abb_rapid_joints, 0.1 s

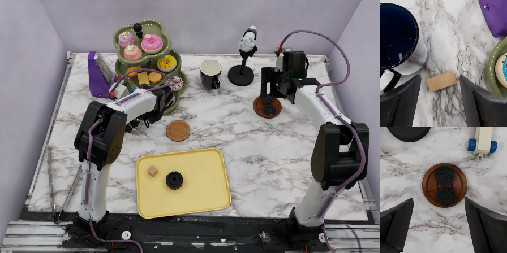R joints 3 103 80 -21 1 0, 477 -276 131, 71 4 -71, 5 -100 0, 75. L joints -25 123 88 -65 -61 -101, 396 269 64, 29 83 -47, 94 -34 -1, 57. Camera -165 16 955, 51 0 -86, 1 -100 0
T_ROB_R: MoveAbsJ [3.4,103.4,79.5,-20.7,0.8,-0.4], vmax, fine, tool0;
T_ROB_R: g_MoveTo 74.7;
T_ROB_L: MoveAbsJ [-24.7,122.7,88.3,-64.8,-61.1,-100.6], vmax, fine, tool0;
T_ROB_L: g_MoveTo 56.8;

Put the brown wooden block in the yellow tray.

T_ROB_R: g_MoveTo 74.6;
T_ROB_L: MoveAbsJ [-24.5,125.0,89.9,-67.2,-60.3,-104.5], vmax, fine, tool0;
T_ROB_L: g_MoveTo 64.5;
